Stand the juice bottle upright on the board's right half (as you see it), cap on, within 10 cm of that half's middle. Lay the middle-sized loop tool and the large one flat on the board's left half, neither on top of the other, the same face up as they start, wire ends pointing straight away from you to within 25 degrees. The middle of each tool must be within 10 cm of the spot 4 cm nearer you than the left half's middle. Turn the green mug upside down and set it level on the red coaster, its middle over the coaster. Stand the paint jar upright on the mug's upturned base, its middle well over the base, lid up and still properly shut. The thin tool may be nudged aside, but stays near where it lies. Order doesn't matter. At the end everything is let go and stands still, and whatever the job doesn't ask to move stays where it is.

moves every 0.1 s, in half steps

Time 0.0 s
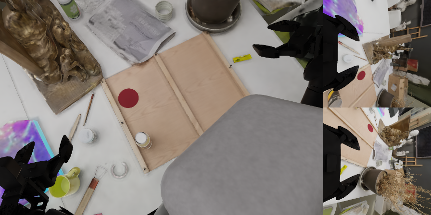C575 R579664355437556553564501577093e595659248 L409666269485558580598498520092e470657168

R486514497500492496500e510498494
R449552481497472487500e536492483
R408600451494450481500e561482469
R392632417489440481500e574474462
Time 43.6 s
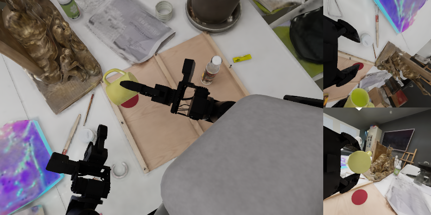C575 R463670311409525534531594515079e607649272 L433701276475568569552449569084e450639147

L495518484478494525500
L492518485476494524500
L492518485476494526500
L493516487478496525500
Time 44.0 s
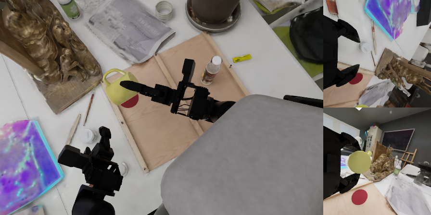C575 R463670311409525534531594515079e607649272 L430705271458572555557474578084e451644151

L500514491486498513500
L498510495490496511500
L494512490488496514500
L499512493489498512500
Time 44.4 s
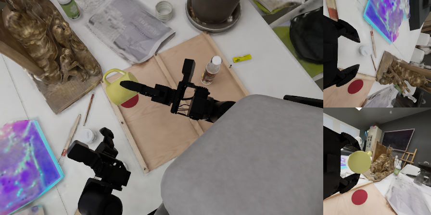C575 R463670311409525534531594515079e607649272 L429707269449572547557487581084e453647155

L497510492490498511500
L499506497495498506500
L499506497495498504500
L496506494492496507500
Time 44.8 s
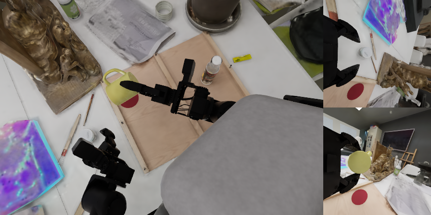C575 R463670311409525534531594515079e607649272 L428709268444571543556495583084e453648157

L496508491491496509500
L500506496495498506500
L501504498
hold
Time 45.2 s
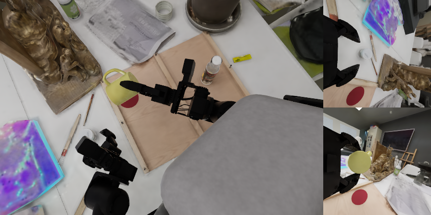C575 R463670311409525534531594515079e607649272 L427710268441570540555499583084e454649158

hold
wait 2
R499508502504502493490
R496516503506502485490
R494522504508502480490
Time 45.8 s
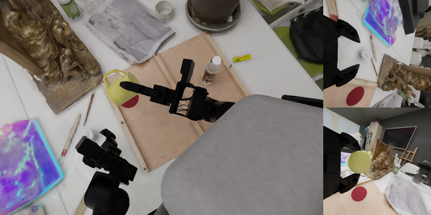C575 R463672311411529535537592517079e606650272 L427710268441571539555500583084e454649158

R494524504510502476490
R495520502506502483490
R496520503507502481490
R497530505510502476490
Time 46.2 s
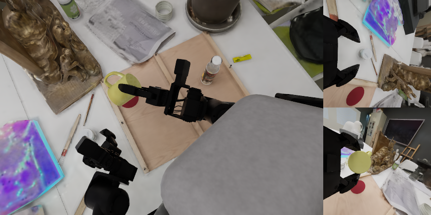C575 R462678312418542540552582522079e602651274 L427710268441571539555500583084e454649158

R494524504508502480490
R495526506509504478490
R495528506511502474490
R494524504509502478490
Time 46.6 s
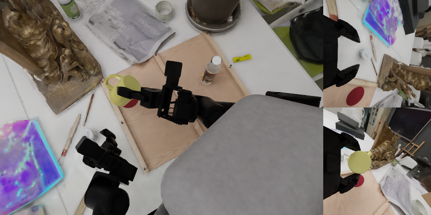C575 R462683313427552544566571526079e595652276 L427710268441571539555500583084e454649158

R495522506509502478490
R495528504510502476490
R496524507511504479490
R497526505509504478490
